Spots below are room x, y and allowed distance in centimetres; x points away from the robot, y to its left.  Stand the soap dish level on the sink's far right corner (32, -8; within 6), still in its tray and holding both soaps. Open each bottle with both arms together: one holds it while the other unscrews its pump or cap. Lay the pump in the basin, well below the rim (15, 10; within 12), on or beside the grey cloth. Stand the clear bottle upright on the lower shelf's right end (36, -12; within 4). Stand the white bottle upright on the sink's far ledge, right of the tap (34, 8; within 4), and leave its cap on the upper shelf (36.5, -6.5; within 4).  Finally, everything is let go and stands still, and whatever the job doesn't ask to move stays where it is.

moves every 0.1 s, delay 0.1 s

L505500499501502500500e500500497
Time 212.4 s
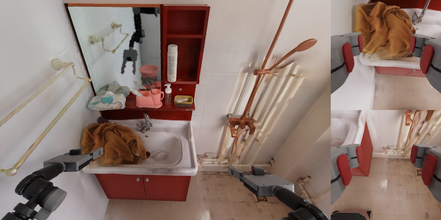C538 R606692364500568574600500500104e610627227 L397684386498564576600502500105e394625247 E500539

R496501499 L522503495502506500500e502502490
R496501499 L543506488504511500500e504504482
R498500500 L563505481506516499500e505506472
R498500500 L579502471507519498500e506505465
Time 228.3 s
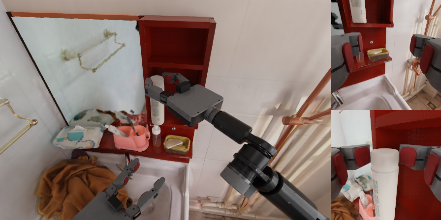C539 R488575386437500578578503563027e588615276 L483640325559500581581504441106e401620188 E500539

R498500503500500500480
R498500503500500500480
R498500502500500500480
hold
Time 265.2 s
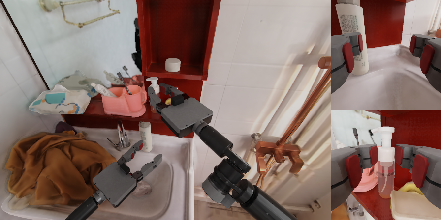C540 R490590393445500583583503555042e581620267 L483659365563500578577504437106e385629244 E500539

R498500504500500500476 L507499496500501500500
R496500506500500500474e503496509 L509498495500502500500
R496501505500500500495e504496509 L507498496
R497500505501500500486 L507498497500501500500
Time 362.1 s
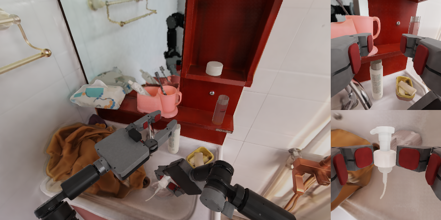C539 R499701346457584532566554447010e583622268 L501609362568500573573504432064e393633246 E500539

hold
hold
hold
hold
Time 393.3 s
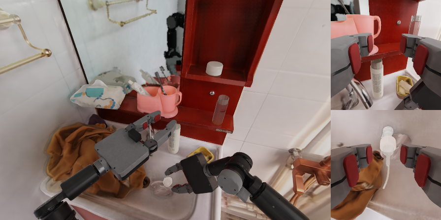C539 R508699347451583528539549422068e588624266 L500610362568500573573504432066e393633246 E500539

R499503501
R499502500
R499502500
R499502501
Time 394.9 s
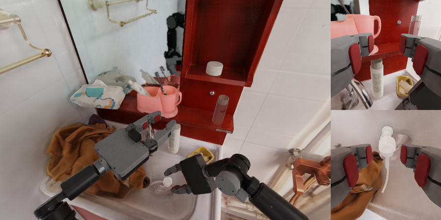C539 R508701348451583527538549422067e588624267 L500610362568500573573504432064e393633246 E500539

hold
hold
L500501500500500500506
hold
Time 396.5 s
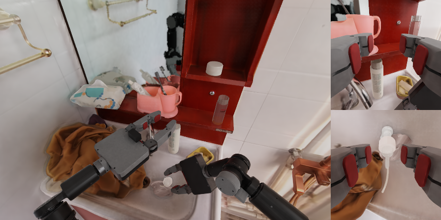C539 R508701348451583527538549422067e588624267 L500609362568500573573504432065e393633246 E500539

hold
hold
L500501500500500500505
hold
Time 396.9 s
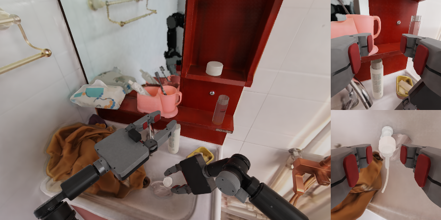C539 R508701348451583528538549422068e588624267 L500609362568500573573504432066e393633246 E500539

hold
L500500500500500500505
hold
hold
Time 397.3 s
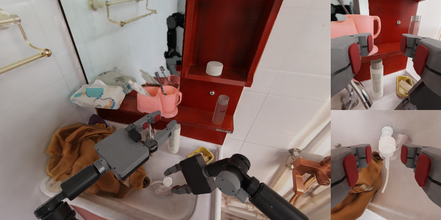C539 R508701348451583528538549422069e588624267 L501610362568500573573504432064e393633246 E500539

hold
hold
hold
hold
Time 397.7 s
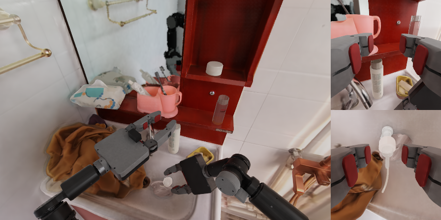C539 R508701348451583528538549422070e588624267 L501610362568500573573504432062e393633246 E500539

L500500500500500500506
hold
hold
L500500500500500500505
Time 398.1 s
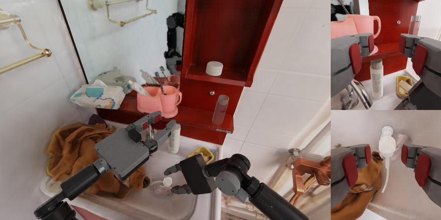C539 R508701348451583528538549422068e588624267 L501609362568500573573504432064e393633246 E500539

hold
hold
hold
hold
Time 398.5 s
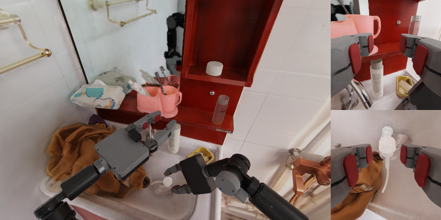C539 R508701348451583528538549422068e588624267 L501609362568500573573504432065e393633246 E500539

hold
hold
hold
hold
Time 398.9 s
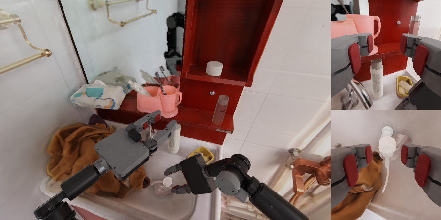C539 R508701348451583528538549422069e588624267 L501609362568500573573504432064e393633246 E500539

hold
L500500500500500500506
hold
hold
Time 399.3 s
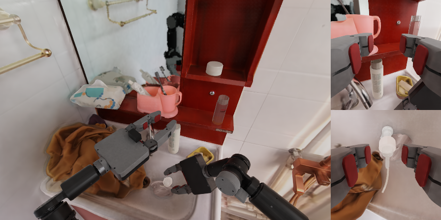C539 R508701348451583528538549422070e588624267 L501609362568500573573504432062e393633246 E500539

L500500500500500500506
hold
hold
hold
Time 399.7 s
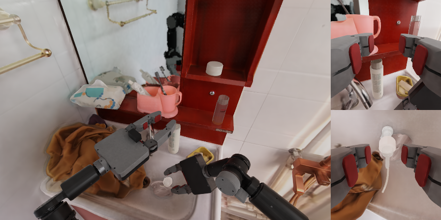C539 R508701348451583528538549422068e588624267 L501609362568500573573504432063e393633246 E500539

hold
hold
hold
hold
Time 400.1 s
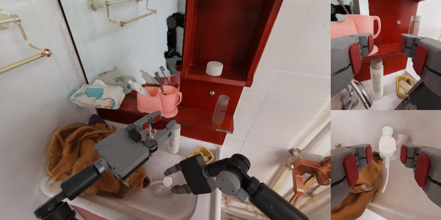C539 R508701348451583528538549422067e588624267 L501609362568500573573504432065e393633246 E500539

hold
hold
L500500500500500500505
hold
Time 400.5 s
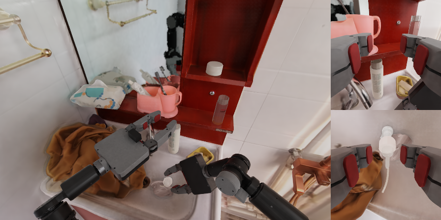C539 R508701348451583528538549422068e588624267 L501610362568500573573504432066e393633246 E500539

hold
L500501500500500500505
hold
hold
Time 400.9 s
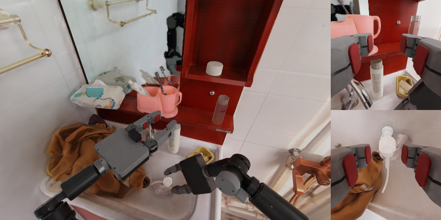C539 R508701348451583528538549422071e588624267 L501609362568500573573504432063e393633246 E500539

hold
hold
hold
hold
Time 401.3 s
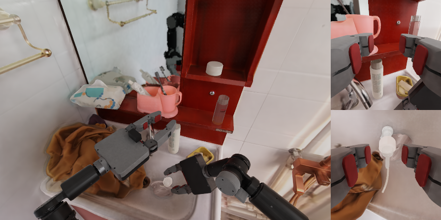C539 R508701348451583528538549422070e588624267 L501609362568500573573504432061e393633246 E500539

L500500500500500500506
hold
hold
L500500500500500500506
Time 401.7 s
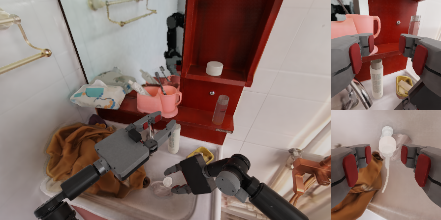C539 R508701348451583528538549422067e588624267 L501610362568500573573504432064e393633246 E500539

hold
hold
hold
hold
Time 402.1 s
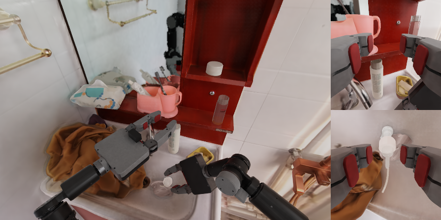C539 R508701348451583528538549422068e588624267 L501610362568500573573504432066e393633246 E500539

hold
hold
hold
hold
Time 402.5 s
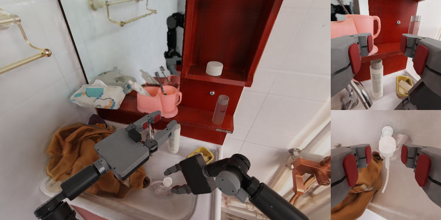C539 R508701348451583528538549422070e588624267 L501610362568500573573504432065e393633246 E500539

hold
L500500500500500500505
hold
hold
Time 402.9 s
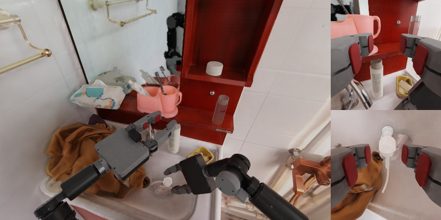C539 R508701348451582528538549422069e588624267 L501610362568500573573504432062e393633246 E500539

L500500500500500500506
hold
hold
L500500500500500500506
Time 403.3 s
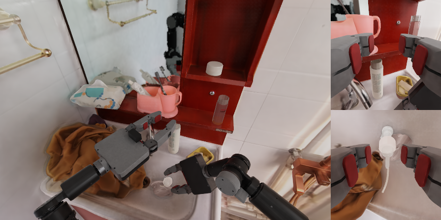C539 R508701348451582528538549422067e588624267 L501610362568500573573504432063e393633246 E500539

hold
hold
L500500500500500500505
hold
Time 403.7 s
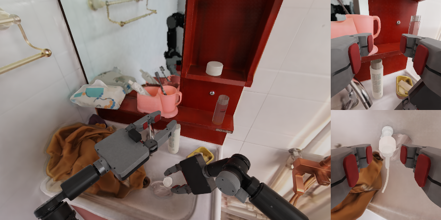C539 R508701348451582528538549422068e588624267 L501610362568500573573504432066e393633246 E500539

hold
hold
hold
hold
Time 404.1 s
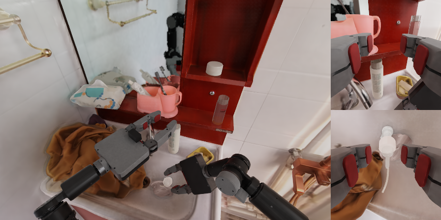C539 R508701348451582528538549422070e588624267 L501610362568500573573504432065e393633246 E500539

hold
L500500500500500500505
hold
hold
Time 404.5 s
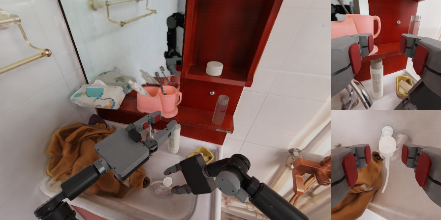C539 R508701348451583528538549422070e588624267 L501610362568500573573504432062e393633246 E500539

L500501500500500500506
hold
hold
L500500500500500500506
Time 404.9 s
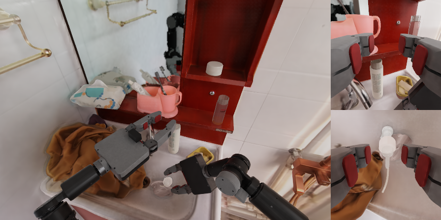C539 R508701348451583528538549422068e588624267 L501609362568500573573504432063e393633246 E500539

hold
hold
L500500500500500500505
hold
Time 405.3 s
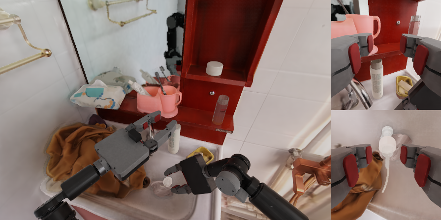C539 R508701348451583528538549422067e588624267 L501609362568500573573504432066e393633246 E500539

hold
hold
R498504501499500500496
R497508502
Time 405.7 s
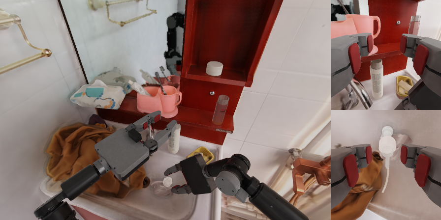C539 R508702348451583527538549421064e588624267 L501609362568500573573504432064e393633246 E500539

R497510503
R496511504500500500495 L500500500500500500505
R496511504
R495510503500500500510
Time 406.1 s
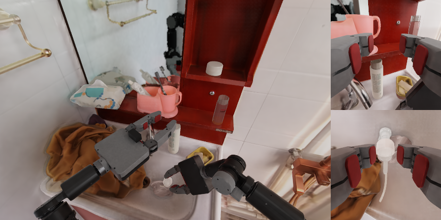C539 R507706349451583527539548421055e587623269 L501609362568500573573504432061e393633246 E500539

R495510502 L500501500500500500506
R495509503
R496508502
R496507502 L500500500500500500506
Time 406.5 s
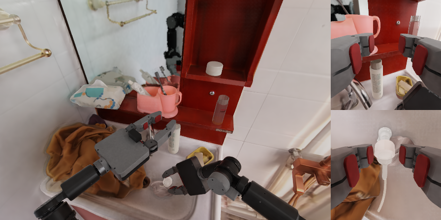C539 R504710350451583527538548421059e586621270 L501609362568500573573504432063e393633246 E500539

R497504501500500500474e504497505
R499501500500500500479e506499504
R502501500500499500495
R500501500500500500515
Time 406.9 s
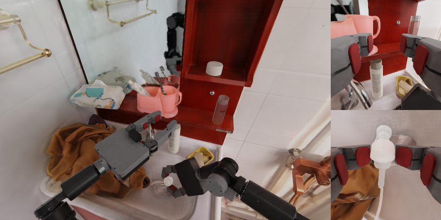C539 R503712350451583526539548421028e586620271 L501609362568500573573504432066e393633246 E500539

hold
hold
R501499501500500500507
R501497502
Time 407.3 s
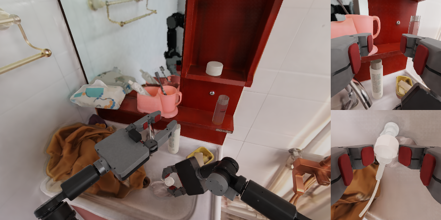C539 R503711351451583527538548421031e586620272 L501609362568500573573504432065e393633246 E500539

R500493503500500500506
R500489503 L500500500500500500505
R500487503500500500508
R500487501
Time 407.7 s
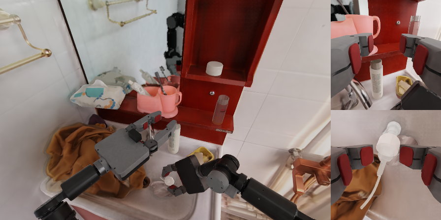C539 R503708351451583526539548421033e586620273 L501609362568500573573504432062e393633246 E500539

R500491501 L500500500500500500506
R499491499501500500506e506500502
R498488497e506501501
R499492498
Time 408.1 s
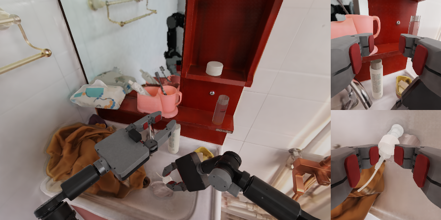C539 R503703351451583527538548421026e588620273 L501609362568500573573504432062e393633246 E500539

R499498500500500500507
hold
hold
R500500500500500500506 L500500500500500500505
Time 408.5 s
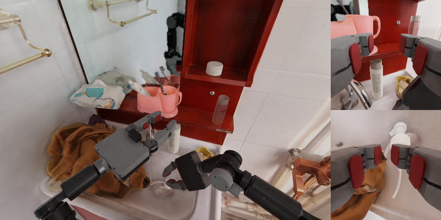C539 R503702351451583527538549421028e588620273 L501609362568500573573504432064e393633246 E500539

hold
hold
L500500500500500500505
R500500500500500500506
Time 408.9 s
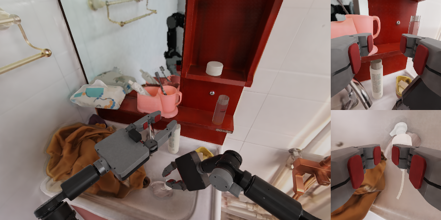C539 R503702351450583527538549421031e588620273 L501609362568500573573504432066e393633246 E500539

hold
hold
R500500500500500500508
hold
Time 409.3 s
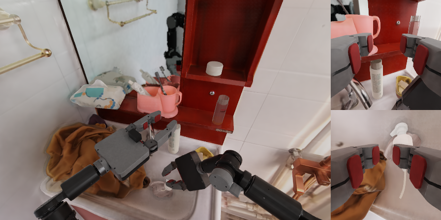C539 R503702351450583527538549421032e588620273 L501609362568500573573504432064e393633246 E500539

hold
R500500500500500500506 L500500500500500500505
hold
hold
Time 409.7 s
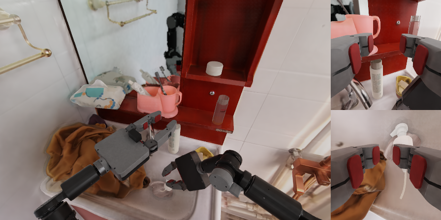C539 R503702351450583527538549421029e588620273 L501609362568500573573504432062e393633246 E500539

R500500500500500500505 L500500500500500500506
R500500500500500500505
hold
hold
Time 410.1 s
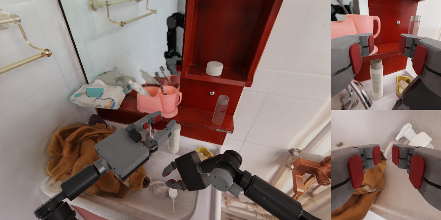C539 R503702351450583527538549421028e588620273 L501609362568500573573504432063e393633246 E500539

R500500500500500500507
hold
hold
R500500500500500500508
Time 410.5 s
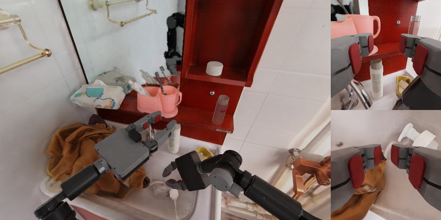C539 R503702351450583527538549421029e588620273 L501610362568500573573504432065e393633246 E500539

hold
hold
R500500500500500500507 L499500500500500500505
L499500500
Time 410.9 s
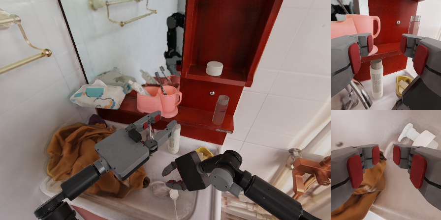C539 R503702351451583527538549421034e588620273 L501610362568500573573504432065e393633246 E500539

hold
R500500500500500500506 L500500500500500500506
hold
hold
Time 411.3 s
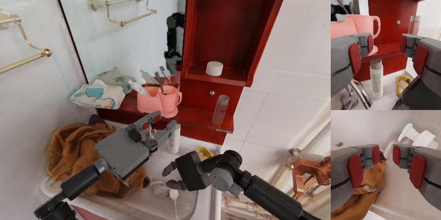C539 R503702351451583527538549421029e588620273 L501610362568500573573504432063e393633246 E500539

R500501500500500500505 L500501500500500500505
hold
hold
hold
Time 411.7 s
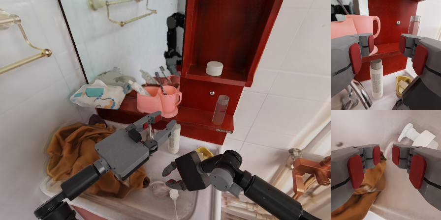C539 R503702351451583527538549421027e588620273 L501609362568500573573504432062e393633246 E500539

R500500500500500500508
hold
hold
R500500500500500500506 L500500500500500500506
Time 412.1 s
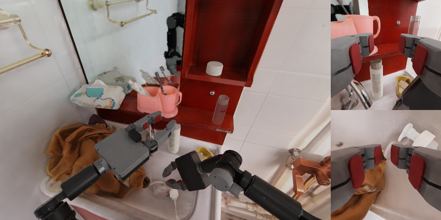C539 R503702351451583527538549421029e588620273 L501609362568500573573504432064e393633246 E500539

hold
hold
R500500500500500500505 L500500500500500500505
hold
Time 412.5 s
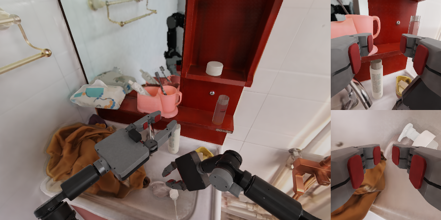C539 R503702351451583527538549421031e588620273 L501609362568500573573504432066e393633246 E500539

hold
hold
R500500500500500500507
hold
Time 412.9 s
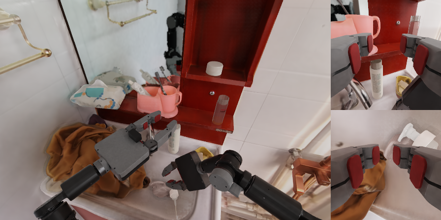C539 R503702351450583527538549421032e588620273 L501609362568500573573504432065e393633246 E500539

hold
R500500500500500500508 L500500500500500500506
hold
hold
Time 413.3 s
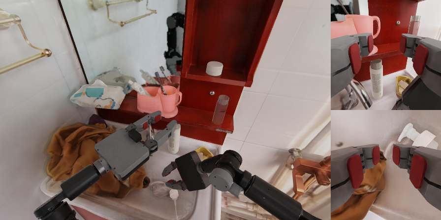C539 R503702351451583527538549421029e588620273 L501609362568500573573504432063e393633246 E500539

R500501500500500500507 L500500500500500500505
hold
hold
R500500500500500500505
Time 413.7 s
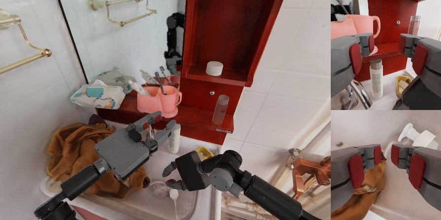C539 R503702351450583527538549421029e588620273 L501609362568500573573504432062e393633246 E500539

hold
hold
hold
R500500500500500500505
